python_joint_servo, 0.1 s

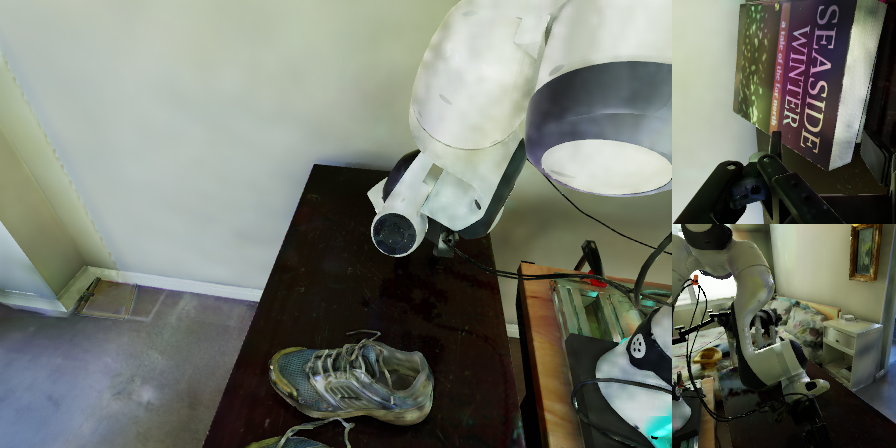R joints 28 46 -51 -134 -80 156 71, 394 -349 46, -5 -85 -53, 1 53 -85, 61. Camera 389 380 642, 19 -71 -67, -97 -25 0
arm.servo_j([0.496, 0.796, -0.897, -2.346, -1.403, 2.714, 1.237])
arm.gripper.move(0.061)

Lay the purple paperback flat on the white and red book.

arm.servo_j([0.560, 0.756, -0.878, -2.398, -1.346, 2.632, 1.254])
arm.gripper.move(0.062)
